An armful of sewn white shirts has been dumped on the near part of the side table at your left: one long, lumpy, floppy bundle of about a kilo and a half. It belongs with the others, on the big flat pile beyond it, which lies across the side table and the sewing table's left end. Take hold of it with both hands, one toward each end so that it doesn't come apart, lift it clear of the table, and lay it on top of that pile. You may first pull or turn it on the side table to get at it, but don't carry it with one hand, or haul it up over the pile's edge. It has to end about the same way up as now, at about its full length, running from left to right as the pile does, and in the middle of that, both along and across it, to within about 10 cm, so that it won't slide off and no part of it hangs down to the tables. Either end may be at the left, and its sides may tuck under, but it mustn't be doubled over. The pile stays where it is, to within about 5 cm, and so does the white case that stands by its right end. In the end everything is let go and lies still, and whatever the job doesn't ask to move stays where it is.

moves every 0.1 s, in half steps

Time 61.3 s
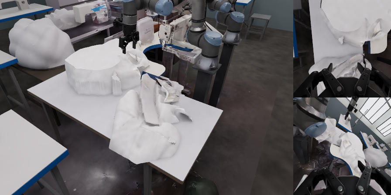C538 R573618660432558456427446542087 L471631522494600505560500580088

R488532463505482509500 L484534472496502496500
R490528467505484509500 L486530476
R490530467505484509500 L486530476
R492530466505484509500 L487530475498500496500
R492532466505484509500 L487532475
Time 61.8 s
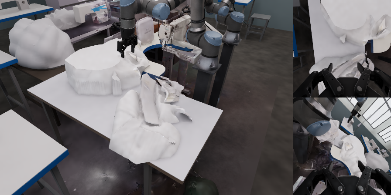C538 R571622656433556451426442535087 L470635519496600503560500580088

R491534464505482509500 L487534475498500496500
R491534464505482509500 L487534475498500496500
R491534464503482510500 L487536475496502496500
R490530467503484510500 L488532477
R489530465503484510500 L488532477
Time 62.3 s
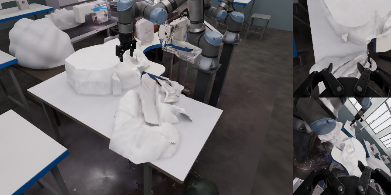C538 R570627650435554446427437526087 L468640515498600502560500580088

R489530465503484510500 L488532477498502496500
R489532465503484510500 L488534477
R491532464504484512500 L487534475498500496500
R491534464504484512500 L487536475497500495500
R490534462504484512500 L487536475
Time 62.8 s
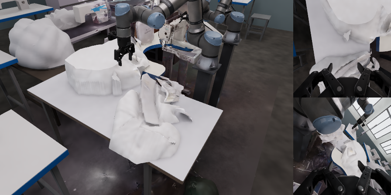C538 R569632645437551442428433519087 L466645512500600501561499579088

R492530466503484510500 L488534477
R489530465503484510500 L488534477496500497500
R490532467503484510500 L488534477
R489532465503484510500 L488534477496502497500
R491534464503482510500 L488534477
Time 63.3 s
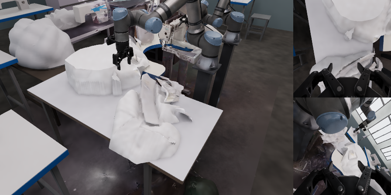C538 R567636641439549438430430513087 L465650509501600500561499579088

R491534464503482510500 L488536477497502495500
R491534464504482512500 L487536475
R490532467503484510500 L488534477
R490532467503484510500 L488534477498500496500
R490532467503484510500 L488534477496500497500
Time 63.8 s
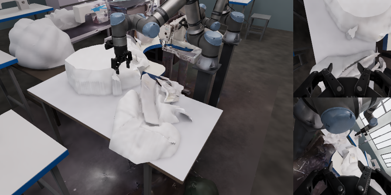C538 R566642635443547433433426505087 L463655506503600499561499579088

R489532465503484510500 L488534477
R489534465504484512500 L488536477496500496500
R491534464504484512500 L488536477
R491534464504484512500 L487536475
R492532466503484510500 L489534479498502496500
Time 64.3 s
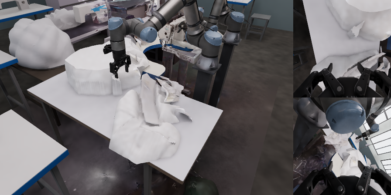C538 R565647630446545429437422498087 L461661503505600497561499579088

R492532466503484510500 L488534477498502496500
R492532466503484510500 L488534477
R491534464503484510500 L488534477497500495500
R491534464503484510500 L488536477
R491534464503482510500 L488536477497500495500
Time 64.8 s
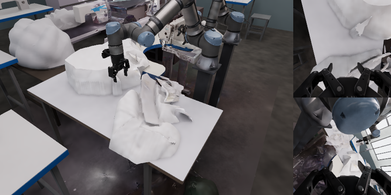C538 R563652625449544426442419492087 L459666500507600496562499579088

R492534466503484510500 L488534477
R491532469503484510500 L489532479
R492526475502488508500 L491526482496500497500
R493522477502488508500 L492524484
R494520479502490508500 L493522486
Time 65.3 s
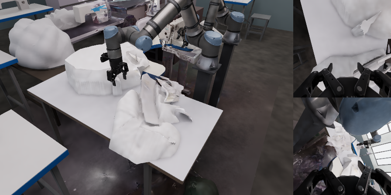C538 R562656621453542422446417487087 L458670497509599495562499579088

R494520479503490505500 L493522486
R495520480503490505500 L493520486499502498500
R495518480503492505500 L494520488
R495518482503492505500 L494518488
R496516484502492504500 L494518488499500498500
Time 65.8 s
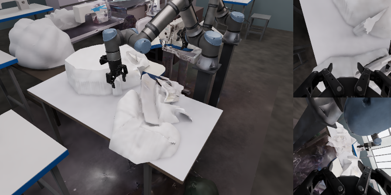C538 R561659619456542421449415483087 L457673495510599494562499578088

R496514484500492504500 L495516489
R497514486500494504500 L496514488
R496512488502494504500 L497512490499500498500
R496512488 L497512490
R497510490 L496510493
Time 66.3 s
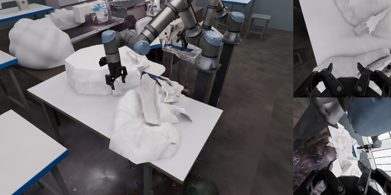C538 R561661617457542420452414481087 L457675494510599494562499578088

R497510490501496502500 L496510493
R498508492 L497510495
R498508492501496502500 L497508495
R498508492 L497508495499500498500
R498508492501496502500 L499508494
